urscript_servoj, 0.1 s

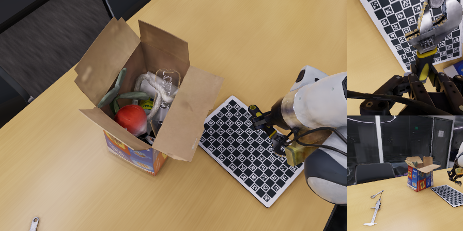R joints -7 -3 -15 -146 -18 168 23, 517 -201 140, 37 -21 -91, 49 87 0, 26. Camera 447 253 815, 33 -40 -86, -78 -63 0
servoj([-0.1226, -0.0600, -0.2697, -2.5453, -0.3142, 2.9245, 0.3941])
rq_move(179)

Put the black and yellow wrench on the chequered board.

servoj([-0.1045, 0.1283, -0.3063, -2.5462, -0.3906, 3.1421, 0.4615])
rq_move(255)
